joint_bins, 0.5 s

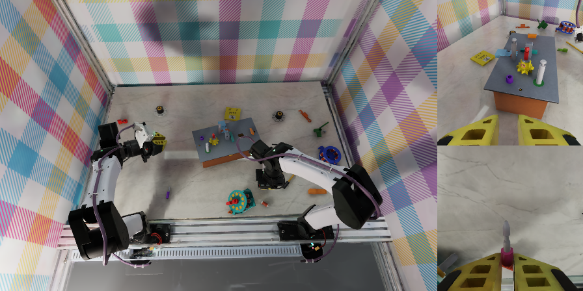R joints 39 81 49 -59 -3 41, 159 -168 57, -6 1 -100, -4 -100 -1, 8. L joints 14 68 45 -28 67 49, 289 217 211, 45 -84 -31, -88 -47 0, 14. Camera -162 21 959, 49 -1 -87, -2 -100 -1

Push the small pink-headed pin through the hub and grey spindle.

142 139 144 129 130 212 0 128 128 129 128 129 128 33
